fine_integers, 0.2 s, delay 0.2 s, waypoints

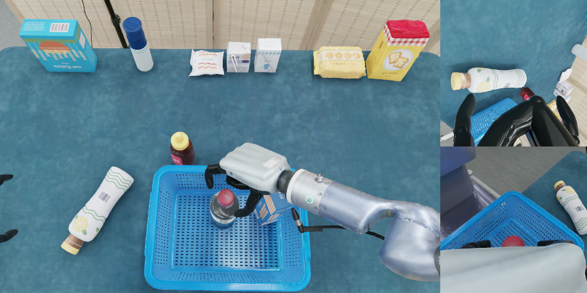R 348 -12 234, -50 51 -70, 70 71 1, 62, tips -15 86 127, -26 137 142, -29 79 90, -40 82 72, -55 80 61. L 326 415 182, 47 -44 -76, 85 1 52, 102, tips 21 69 139, 32 158 137, 32 78 86, 43 81 68, 57 78 58. Camera 214 4 832, 37 0 -93, 4 -100 2
34778,-1159,23444,-9023,-21998,-3907,6249,-1500,8574,12749,-2628,13683,14244,-2943,7902,9044,-4022,8173,7203,-5473,7972,6061,32585,41478,18240,18311,16168,913,10200,2126,6903,13852,3164,15809,13685,3208,7811,8612,4260,8068,6782,5737,7797,5769

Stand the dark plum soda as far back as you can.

34776,-1202,23364,-9049,-21967,-3914,2262,-1271,9159,12007,-2677,12646,14141,-2943,7902,9044,-4022,8173,7203,-5473,7972,6061,32585,41478,18240,18311,16168,913,10200,2126,6903,13852,3164,15809,13685,3208,7811,8612,4260,8068,6782,5737,7797,5769
